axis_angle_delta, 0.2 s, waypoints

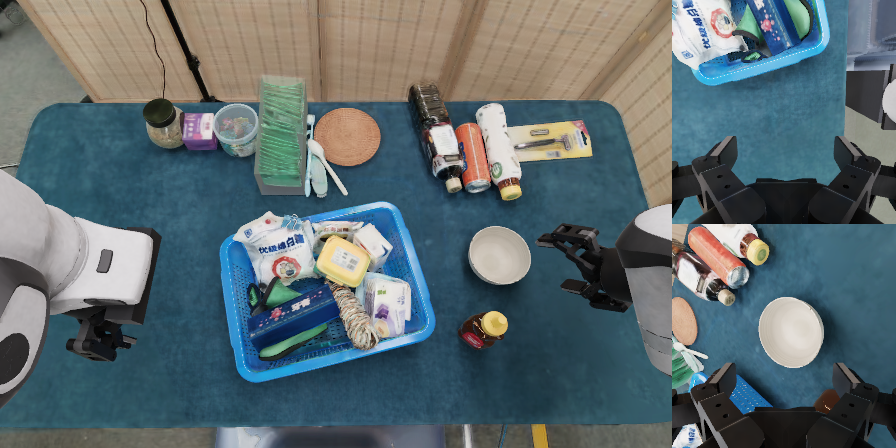R 445 -359 178, 38 35 -86, -63 -58 -52, 85. L 325 249 300, -1 -1 -100, -100 0 1, 85. Camera 226 -16 842, 38 2 -93, 5 -100 0

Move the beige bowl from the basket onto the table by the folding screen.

right position: 0.2 -0.2 -0.3; rotation: -0.66 0.74 0.13 0.3; gripper: 8.5
